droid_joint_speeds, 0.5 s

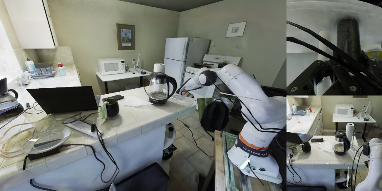R joints -42 64 -7 -86 62 109 -149, 526 -307 67, 40 70 -59, -86 50 1, 44. Camera 269 674 771, 46 -79 -42, -86 -51 1

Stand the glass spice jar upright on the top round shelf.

[0.01, 0.00, -0.01, 0.00, 0.01, -0.01, 0.00, 0.97]
